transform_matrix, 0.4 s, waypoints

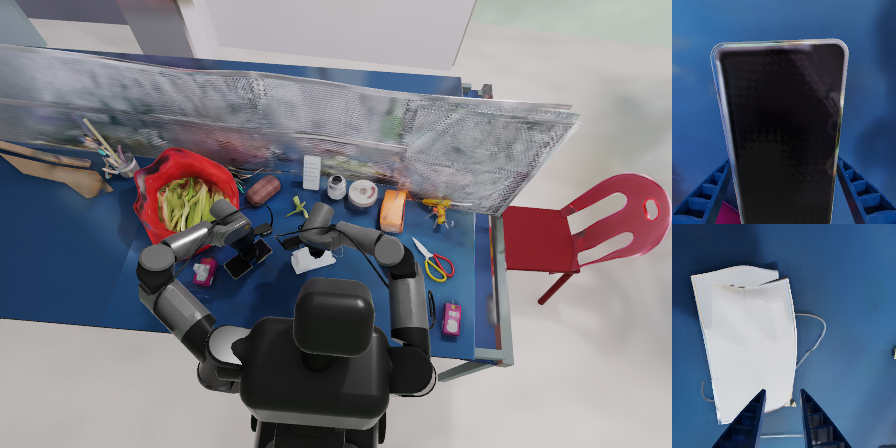R 452 65 74, 19 8 -98, 91 35 21, 26. L 384 306 65, -1 0 -100, -69 -72 1, 76. Camera -110 -35 1319, 47 2 -88, 8 -100 2
right matrix: -0.360 0.913 0.192 0.452 0.933 0.351 0.078 0.065 0.003 0.207 -0.978 0.074; gripper: 0.026
left matrix: 0.722 -0.692 -0.008 0.384 -0.692 -0.722 -0.001 0.306 -0.005 0.006 -1.000 0.065; gripper: 0.076

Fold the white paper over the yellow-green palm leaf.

right matrix: -0.363 0.911 0.196 0.401 0.932 0.355 0.077 -0.050 0.000 0.211 -0.978 0.094
left matrix: 0.526 -0.850 -0.003 0.404 -0.850 -0.526 -0.001 0.177 -0.001 0.003 -1.000 0.065; gripper: 0.035
